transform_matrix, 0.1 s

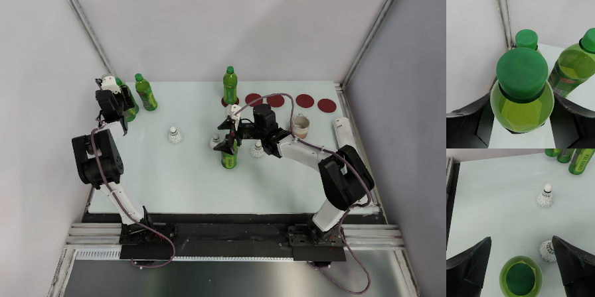R 311 46 191, 14 97 -21, 99 -15 0, 86. L 530 472 166, 93 29 -21, 29 -96 0, 66. Camera -178 4 939, 51 3 -86, 1 -100 -2
right matrix: 0.027 0.989 0.144 0.311 0.209 -0.147 0.967 0.046 0.977 0.004 -0.211 0.191; gripper: 0.086
left matrix: 0.205 0.291 0.934 0.530 0.058 -0.957 0.285 0.472 0.977 -0.004 -0.213 0.166; gripper: 0.066

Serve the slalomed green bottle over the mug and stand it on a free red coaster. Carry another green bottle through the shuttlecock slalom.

right matrix: 0.039 0.988 0.150 0.306 0.215 -0.155 0.964 0.016 0.976 -0.005 -0.219 0.165
left matrix: 0.207 0.291 0.934 0.530 0.058 -0.957 0.285 0.472 0.977 -0.004 -0.215 0.166; gripper: 0.024
